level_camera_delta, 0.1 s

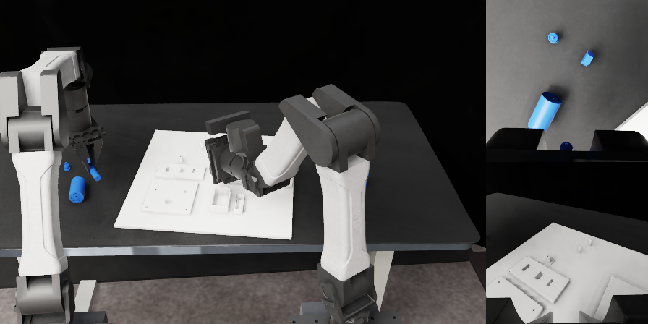R -58 713 944, -45 34 83, 88 0 47, 31. L -344 695 929, -6 100 5, 82 2 58, 12. Camera 776, 0 59 81, 100 0 0

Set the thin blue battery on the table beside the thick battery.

R571495538499527501499 L431510503494528495488
